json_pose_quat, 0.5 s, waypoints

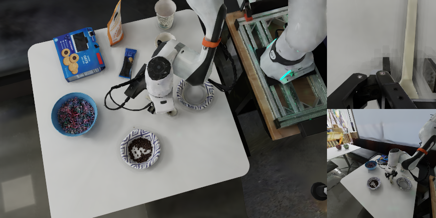R 511 44 16, 1 1 -100, -74 -67 -1, 43. Camera 590 391 1126, -7 -28 -96, -97 26 0
{"arm": {"position": [0.511, 0.044, 0.016], "rotation": [0.004, -0.914, 0.405, -0.001], "gripper": 0.043}}

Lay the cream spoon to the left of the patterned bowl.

{"arm": {"rotation": [0.002, -0.913, 0.408, -0.002], "gripper": 0.000}}
